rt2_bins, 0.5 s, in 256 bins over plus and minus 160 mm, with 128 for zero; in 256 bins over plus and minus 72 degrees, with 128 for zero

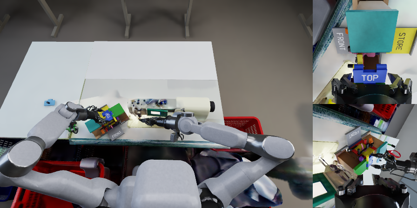R 395 91 262, 27 82 -51, -41 57 71, 21. L 459 337 148, 29 -41 -86, 81 58 0, 86. Camera 59 -20 1171, 43 3 -90, 2 -100 -2

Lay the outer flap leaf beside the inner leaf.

0 113 48 176 128 128 128 194 128 128 128 128 128 128 2
